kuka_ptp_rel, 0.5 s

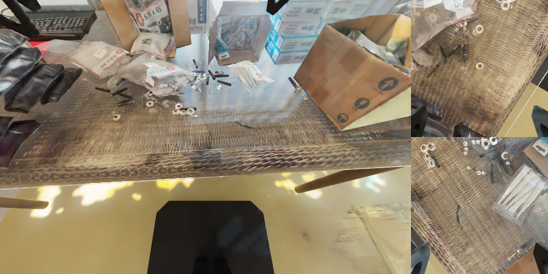R joints -107 37 84 -98 -105 -3 89, 553 -108 250, 13 23 -97, 87 -50 0, 99. L joints 130 -64 -112 104 113 -22 -89, 481 290 248, 11 -18 -98, -87 -49 -1, 99. Torso joints 140. Base. Camera 219 26 332, 50 0 -86, 0 -100 0

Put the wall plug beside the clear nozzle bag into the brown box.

R: GRIP(99.3)
SET_base({forward 19.2, left 2.1, turn_left 0.00})
